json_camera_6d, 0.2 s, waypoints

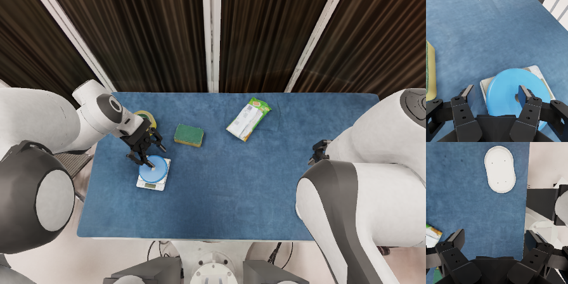R 245 95 544, 2 40 92, -3 92 -40, 85. L -206 55 834, 51 65 57, -48 76 -44, 60. Camera 846, 0 -38 -92
{"right": {"position": [0.245, 0.095, 0.544], "rotation": [0.999, 0.020, -0.031, -0.031, 0.917, -0.397], "gripper": 0.085}, "left": {"position": [-0.206, 0.055, 0.834], "rotation": [0.714, 0.055, -0.698, -0.484, 0.759, -0.435], "gripper": 0.060}}

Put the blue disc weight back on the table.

{"right": {"position": [0.245, 0.095, 0.544], "rotation": [0.999, 0.020, -0.031, -0.031, 0.917, -0.397], "gripper": 0.085}, "left": {"position": [-0.208, 0.056, 0.825], "rotation": [0.727, 0.049, -0.685, -0.478, 0.751, -0.454], "gripper": 0.060}}
